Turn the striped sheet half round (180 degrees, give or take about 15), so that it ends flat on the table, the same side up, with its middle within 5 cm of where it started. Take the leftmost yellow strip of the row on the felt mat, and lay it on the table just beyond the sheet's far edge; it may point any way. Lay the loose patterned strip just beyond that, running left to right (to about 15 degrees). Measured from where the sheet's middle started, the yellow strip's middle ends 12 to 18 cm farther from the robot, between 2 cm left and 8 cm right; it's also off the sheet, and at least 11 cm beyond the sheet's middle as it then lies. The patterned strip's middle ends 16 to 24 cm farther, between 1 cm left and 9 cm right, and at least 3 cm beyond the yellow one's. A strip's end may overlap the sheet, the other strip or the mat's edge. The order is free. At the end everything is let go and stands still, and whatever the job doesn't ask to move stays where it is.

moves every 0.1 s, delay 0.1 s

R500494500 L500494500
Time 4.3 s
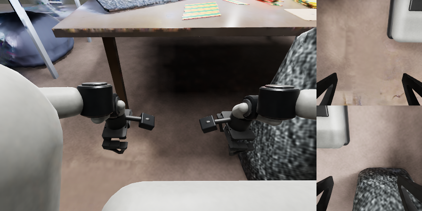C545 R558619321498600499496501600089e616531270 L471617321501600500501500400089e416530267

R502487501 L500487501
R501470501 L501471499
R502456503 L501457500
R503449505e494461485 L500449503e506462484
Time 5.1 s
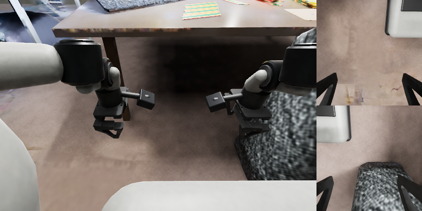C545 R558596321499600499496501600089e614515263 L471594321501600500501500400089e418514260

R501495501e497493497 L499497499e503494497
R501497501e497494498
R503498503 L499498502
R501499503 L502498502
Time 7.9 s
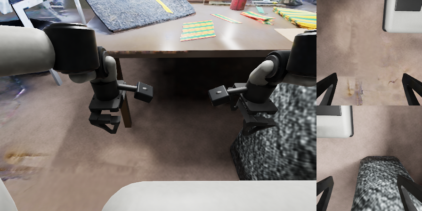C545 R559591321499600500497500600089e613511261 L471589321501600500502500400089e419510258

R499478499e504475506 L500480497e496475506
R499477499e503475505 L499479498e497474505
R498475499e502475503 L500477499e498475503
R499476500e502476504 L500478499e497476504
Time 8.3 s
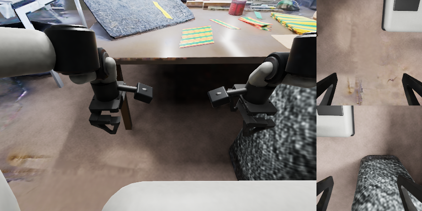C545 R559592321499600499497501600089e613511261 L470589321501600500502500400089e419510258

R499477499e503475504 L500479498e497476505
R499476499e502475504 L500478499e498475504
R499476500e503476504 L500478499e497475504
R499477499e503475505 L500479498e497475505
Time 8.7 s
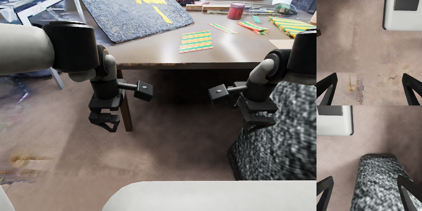C545 R559591321499600500497500600089e612511261 L470589321501600500502500400089e419510257

R499477499e503475504 L500479498e497475504
R499477500e503475505 L500478499e497475505
R500478498e504475506 L500479498e496475506
R499477499e503475505 L499478498e497475505
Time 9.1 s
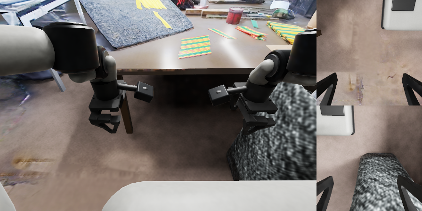C545 R558592321499600499497501600089e613511261 L470590321501600499502499400089e419510258

R499476499e502475503 L500477499e498475503
R499477500e502476503 L500478499e498476504
R500478499e503475504 L500479498e497475505
R499477498e503475504 L500479498e498475504
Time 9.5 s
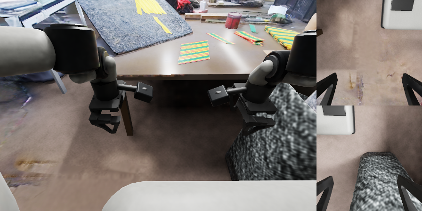C545 R558592321499600499497501600089e613511261 L470590321501600500502500400089e419510258

R500477500e503476504 L500478499e497475504
R500477499e503475505 L500480497e497475505
R499476499e503475504 L500479498e497475504
R500477500e503475505 L500479499e497476505
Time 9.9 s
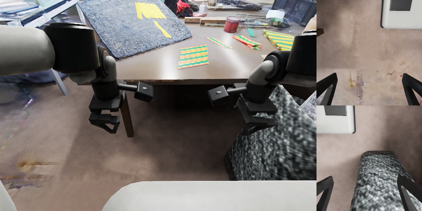C545 R558591321499600500497500600089e613511261 L471589321501600500502500400089e419510258

R500478498e503475505 L500479499e496475506
R500477499e503475504 L500478499e497475505
R499475499e502475503 L500476500e498475503
R499477500e502476504 L500478499e497476504
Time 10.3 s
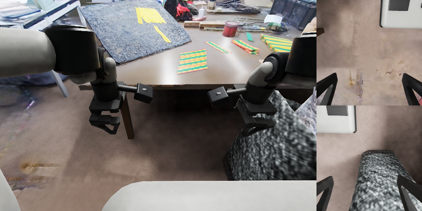C545 R559592321499600499497501600089e613511261 L470590321501600500502500400089e419510258

R500477499e503475504 L500479498e497475504
R499477499e503475504 L500478498e498475503
R499477500e503476504 L500478499e497475504
R500477499e503475505 L500480497e497475505
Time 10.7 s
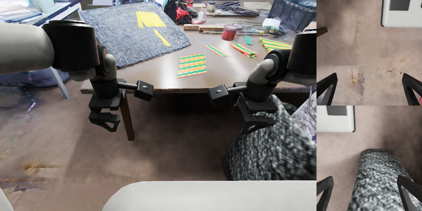C545 R558591321499600500497500600089e612511261 L471589321501600500502500400089e419510257

R499477498e503475504 L499478499e497475504
R500477500e503475505 L500478499e497476505
R500477499e503474505 L500480498e496475506
R500477499e503475505 L499478499e497474505
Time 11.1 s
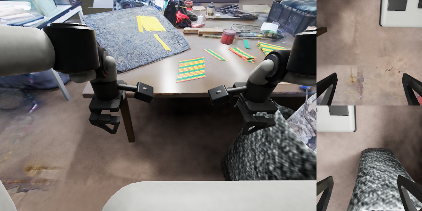C545 R558592321499600499497501600089e613511261 L470590321501600499502499400089e419510258

R499476499e502475503 L500477499e498475503
R499477500e503476504 L500478499e497476504
R499477499e503475504 L500479498e497475505
R499477498e503475504 L500478498e497475504
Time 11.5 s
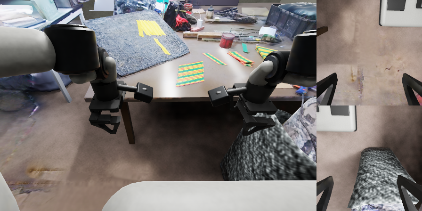C545 R559592321499600499497501600089e613511261 L470590321501600499502499400089e419510258

R499477500e503476504 L500477499e497475504
R500478499e503475505 L500480497e497475505
R499477499e503475504 L499478498e497475504
R500477500e503475505 L500478499e497475505
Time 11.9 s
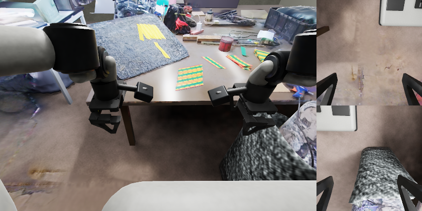C545 R559591321499600500497500600089e613511261 L471589321501600500502500400089e419510258

R499484499e504481506 L499486497e496481506
R499490499e503488505 L499491499e497487504
R499495499e503494504 L499497499e497494504
R499497499e503496504 Le497496504
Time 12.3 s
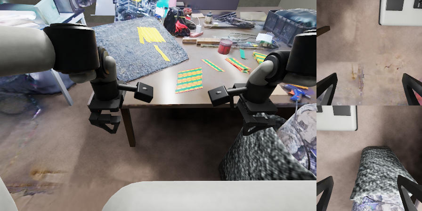C545 R559592321499600499497501600089e613511261 L470589321501600500502500400089e419510258

R499498499e503496504 Le497496504
R499498500e503496504 Le497496504
R499498500e503497504 Le497496504
R499498500e503497504 Le497496504
R499498500e503496504 Le497496504
Re503496504 Le497496505
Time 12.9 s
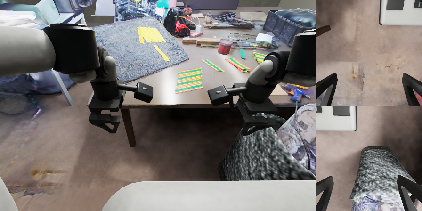C545 R558592321499600499497500600089e613511261 L470589321501600500502500400089e419510258

Re503496504 Le497496505
Re503496504 Le497496505
Re503496504 Le497496505
Re503496504 Le497496505
B505499500
B510499500
B515498500
B518498500
B519497500
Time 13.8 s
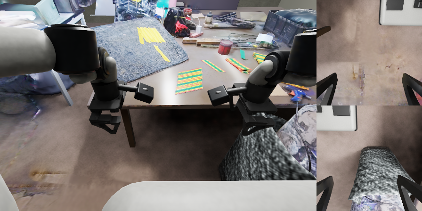C545 R558592321499600499497500600089e613511261 L471590321501600500501500400089e419510258

B519497500
B519497500
B519497500
B519497500
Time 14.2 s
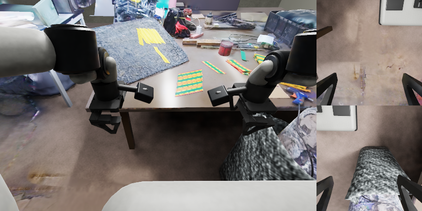C545 R558592321499600499497501600089e613511261 L471590321501600500501500400089e419510258

B519497500
B519497500
B519497500
B519497500
